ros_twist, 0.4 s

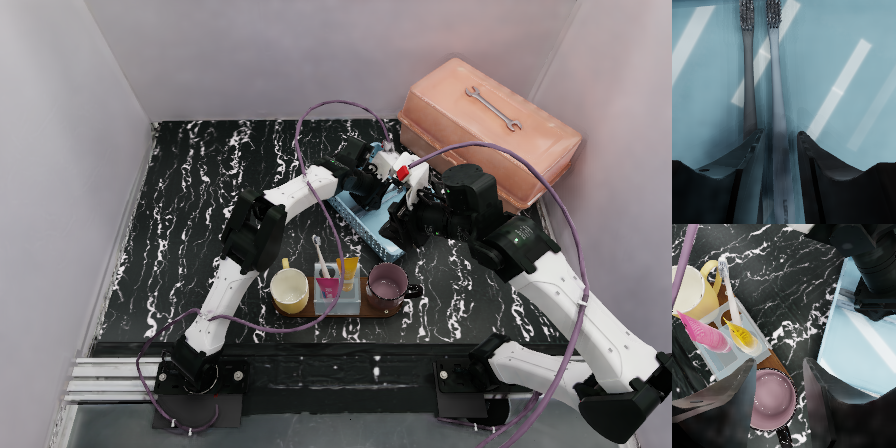R 222 -86 284, 49 72 -49, 82 -57 -2, 35. L 442 -93 28, 27 -63 -73, -86 -50 12, 24. Camera -170 15 943, 51 0 -86, 0 -100 0

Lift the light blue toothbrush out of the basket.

right_twist: {linear: {x: 0.000, y: 0.000, z: 0.000}, angular: {x: 0.00, y: 0.00, z: 0.00}}
right_gripper: {position: 0.036}
left_twist: {linear: {x: -0.001, y: 0.000, z: -0.007}, angular: {x: 0.00, y: 0.00, z: 0.00}}
left_gripper: {position: 0.024}
